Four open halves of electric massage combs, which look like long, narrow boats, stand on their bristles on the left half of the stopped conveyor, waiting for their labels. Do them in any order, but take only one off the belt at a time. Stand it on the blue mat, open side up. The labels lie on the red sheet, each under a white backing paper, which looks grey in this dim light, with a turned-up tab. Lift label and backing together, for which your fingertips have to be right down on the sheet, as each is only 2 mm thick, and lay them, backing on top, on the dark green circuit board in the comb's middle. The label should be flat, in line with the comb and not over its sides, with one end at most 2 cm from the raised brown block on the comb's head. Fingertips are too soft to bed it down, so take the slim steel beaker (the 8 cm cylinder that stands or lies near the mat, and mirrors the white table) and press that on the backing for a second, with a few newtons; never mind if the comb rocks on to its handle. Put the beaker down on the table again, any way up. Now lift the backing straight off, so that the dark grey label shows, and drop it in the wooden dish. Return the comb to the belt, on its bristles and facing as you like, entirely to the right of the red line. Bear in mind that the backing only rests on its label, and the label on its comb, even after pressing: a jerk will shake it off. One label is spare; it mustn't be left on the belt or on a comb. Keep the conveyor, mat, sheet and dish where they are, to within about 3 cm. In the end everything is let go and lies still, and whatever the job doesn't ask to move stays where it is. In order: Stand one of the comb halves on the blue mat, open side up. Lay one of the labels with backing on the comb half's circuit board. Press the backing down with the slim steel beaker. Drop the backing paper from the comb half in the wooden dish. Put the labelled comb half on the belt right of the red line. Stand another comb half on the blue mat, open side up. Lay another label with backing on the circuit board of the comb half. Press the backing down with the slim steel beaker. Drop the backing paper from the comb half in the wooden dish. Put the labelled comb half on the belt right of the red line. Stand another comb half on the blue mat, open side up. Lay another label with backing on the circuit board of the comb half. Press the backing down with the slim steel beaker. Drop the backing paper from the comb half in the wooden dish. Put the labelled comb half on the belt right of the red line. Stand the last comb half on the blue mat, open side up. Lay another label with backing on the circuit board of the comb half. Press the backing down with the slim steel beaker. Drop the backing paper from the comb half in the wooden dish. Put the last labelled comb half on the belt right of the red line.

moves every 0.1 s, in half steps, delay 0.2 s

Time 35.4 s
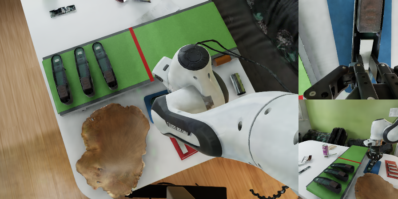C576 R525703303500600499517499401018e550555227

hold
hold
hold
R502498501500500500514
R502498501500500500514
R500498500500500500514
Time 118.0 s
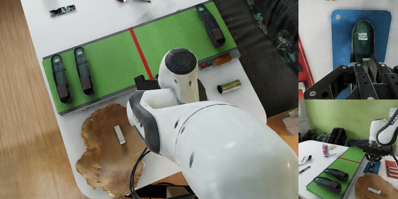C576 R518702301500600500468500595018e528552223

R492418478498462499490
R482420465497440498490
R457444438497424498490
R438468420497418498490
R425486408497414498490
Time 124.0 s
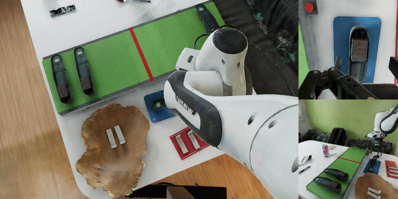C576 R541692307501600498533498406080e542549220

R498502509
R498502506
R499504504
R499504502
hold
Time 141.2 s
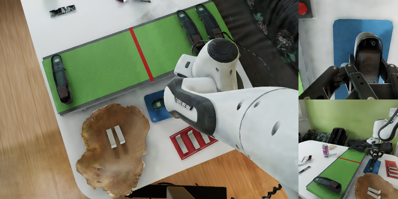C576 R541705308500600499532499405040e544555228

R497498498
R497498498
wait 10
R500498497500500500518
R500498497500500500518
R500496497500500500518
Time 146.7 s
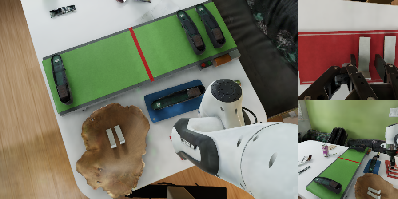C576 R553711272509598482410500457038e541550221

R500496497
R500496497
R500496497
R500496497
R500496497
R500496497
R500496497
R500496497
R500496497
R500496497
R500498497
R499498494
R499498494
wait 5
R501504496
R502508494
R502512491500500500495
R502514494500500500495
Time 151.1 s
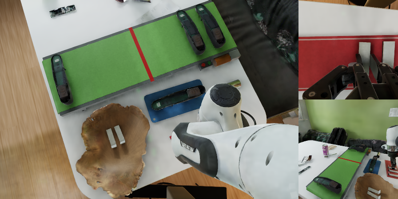C576 R553713270509598481410500456019e541550222

R500502497500500500482
R500502497500500500482
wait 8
R500500500
hold
hold
hold
hold
hold
hold
hold
R500484500
R500470500
R500438500498488499490
R501408498497476498490
R497388500494454498490
R492378501492436497490
R473396515491424495490
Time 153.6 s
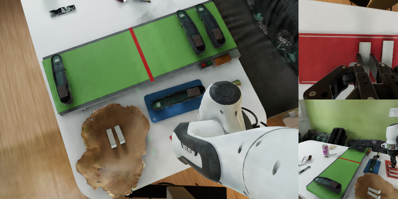C576 R553708271512598482413501451018e541548218

R458418528489420494490
R438448546491416493490
R430470562489416491490
R427482577490416490490
R428488586489416489490
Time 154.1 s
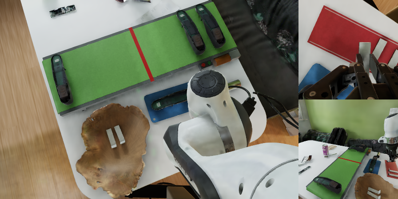C576 R548694276523596487444502417018e539542208

R428494591490416487490
R430498592491416485490
R431502591494418485490
R431504591494418485490
R447520580496432489490
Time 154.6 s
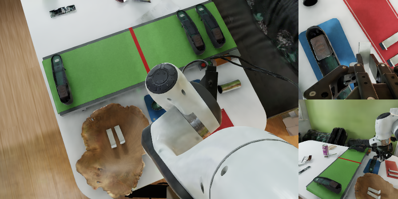C576 R534692290534594500495502400018e534545212

R460534570496446492490
R481546554497466495490
R493552541497480498490
R498536532498490499490
R499520527498494499490
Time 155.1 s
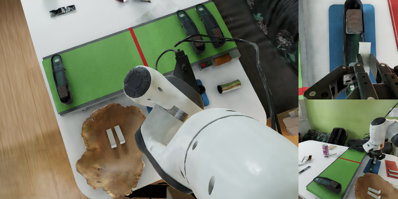C576 R527697299537592512529500404018e531549219

R496504525
R494496523
R494494521
R495494519
R496496515
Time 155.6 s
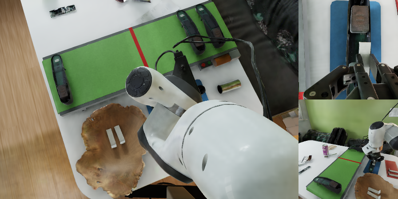C576 R527701301537592512531500405018e531552223

R498498509
R498502503
R500502500
hold
R502498497
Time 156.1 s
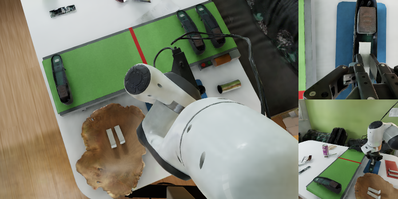C576 R526700303537592513533500406018e530552223

R502498497
R501498496
R500498497
hold
hold
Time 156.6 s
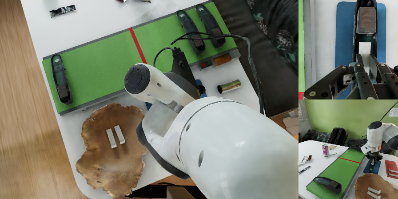C576 R526700303537592512533499406018e530552224

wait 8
R503502500
R504508501
R506514502502502501490
R509520502
R507520501
R504518501
R500516503
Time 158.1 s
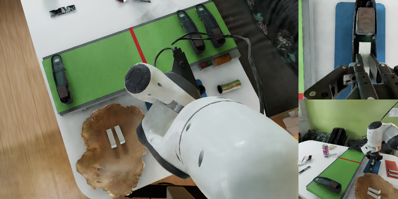C576 R527701303537592512532499405018e530553224

R499514504
R499514504
R499514504
R499512504
R501510506
R501506506
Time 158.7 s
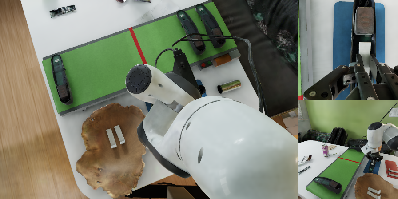C576 R527702303537592511532499405018e530553225

R499502504
R499498504
hold
hold
hold
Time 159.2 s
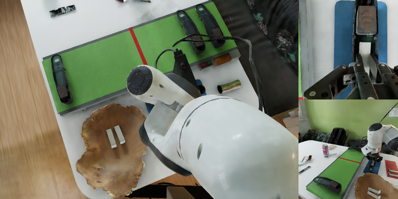C576 R527703303537592512532500405018e530554225

hold
hold
R501498498498500499514
R501498498498500499514
R501498498498500499514
R501498498498500499507
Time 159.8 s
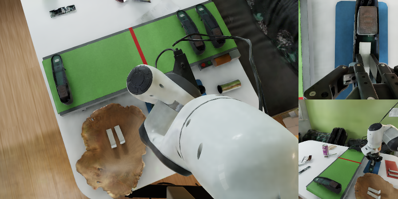C576 R527703304537592513532500405022e530554225

R501480498
R501460498
R508436499
R515416497498502499500
R531422496496536505500
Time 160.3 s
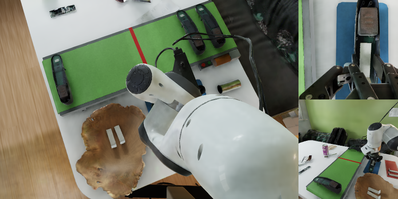C576 R527701304537592513532500405032e530553225

R541438494497570510500
R552462495496594515508
R558480505498608516508
R561494510500614516510
R560504514503616515500
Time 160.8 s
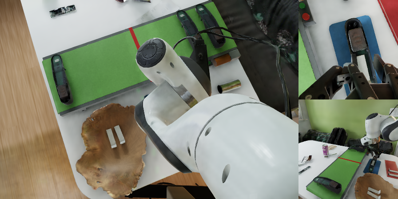C576 R534690305535594500498501400037e533550220

R560510517504618514507
R560512517506618515500
R561510520507618513507
R561508520509618512500
R558506520509618507507
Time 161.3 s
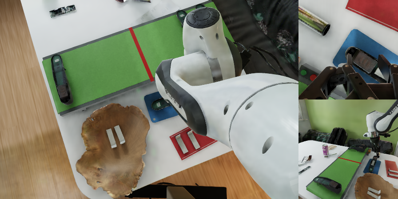C576 R547689308519597484430501428048e539552224

R558506520511618506500
R555504521512618504507
R555504523513618503500
R559506526514618501507
R561506525514620498500
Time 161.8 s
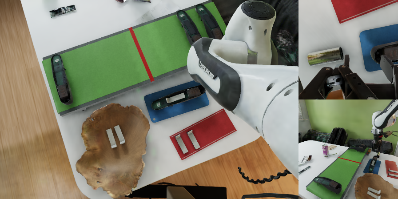C576 R562690311501599485400501504059e544554227

R563508527514620496507
R564508525515620494500
R558512523512618491507
R551516520510618490500
R539536515507592491500
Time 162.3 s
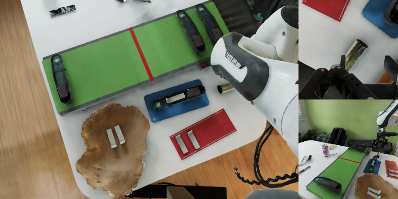C576 R574690315496600495425501567067e546555228

R529552515505566494500
R517566511504538498500
R511572509503520500500
R507552508501510498500
R503530510500506500500
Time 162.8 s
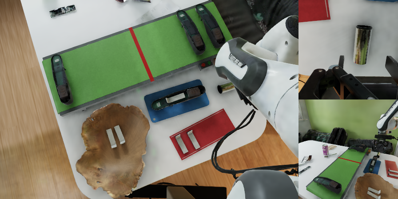C576 R581697317500600499464501593071e546558231

R500512510
R499502512
R497500508
R496502505
R498502503
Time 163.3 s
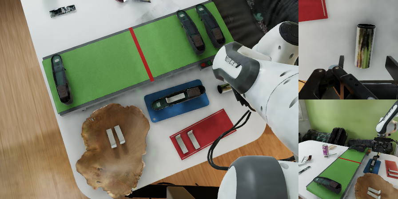C576 R582702317501600499466501594071e546561235

R499502502
R499502502
hold
hold
hold
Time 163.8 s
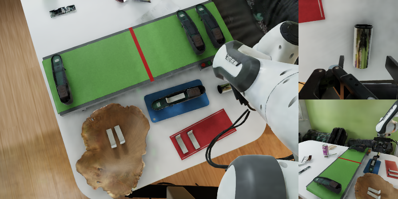C576 R581702318500600500468500595071e546562235

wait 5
R498512499
R498526499
R500544500
R502558501
R501560506
R501558508
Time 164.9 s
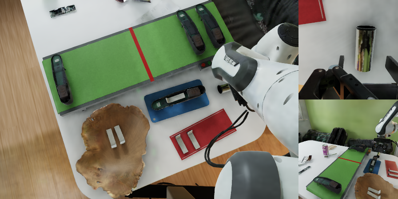C576 R581705317500600498469502595071e546563236

R501540511506498499493
R503522512507498501493
R503508512507498501486
R504500511506498502492
R503498510506498502460
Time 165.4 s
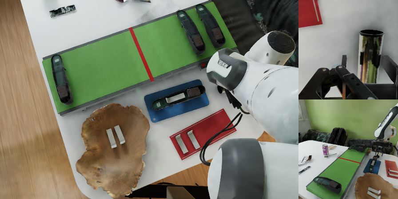C576 R581713317501600498469503595063e545568240

R502498507504498501460
R502500504504498501460
R500498503502498501460
R498498499502498501466
R498498499500500500466
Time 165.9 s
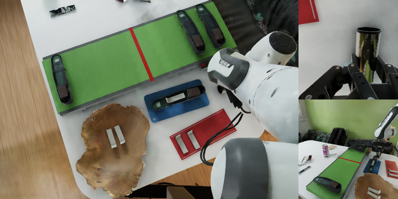C576 R582713318500600500469500595033e546568240

R497478498500500500466
R498460496
R498418496498500506490
R496380492495500509490
R478356483491500518490
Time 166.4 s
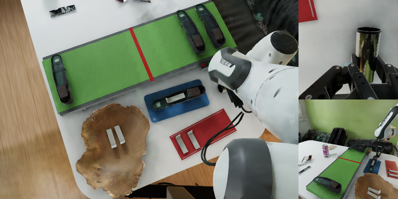C576 R582712319500600501468499595034e547567239

R461344475489498524490
R423382462487498526490
R389426453487498526490
R358468447487500526490
R345492439487500523490
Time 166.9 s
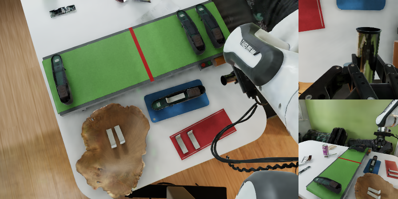C576 R575690319488599498468498595034e547557230

R344498436487502523490
R347494436487504523490
R350488435487504523490
R354486436485506522490
R378496442488506519490
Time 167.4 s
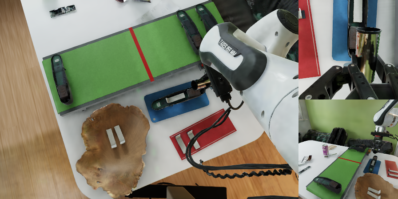C576 R547689312472596492466497594034e544553226

R400508449489506514490
R440524460491506508490
R469536471492504504490
R490530480494504501490
R499524489
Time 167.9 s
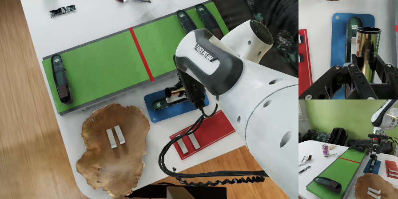C576 R526691306461591488466498594034e541552225

R501514493
R499508494
R499504494
R499504494
R499504494
